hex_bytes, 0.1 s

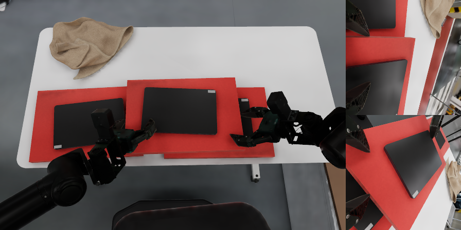R 218 800 240, -66 71 25, 52 19 83, 90. L -97 798 264, 29 63 72, 94 -33 -9, 96. Camera 884, 2 95 33, 100 -2 0

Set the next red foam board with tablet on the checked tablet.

79D85178C7F87E480A1BB7D58A08377E57E5815000
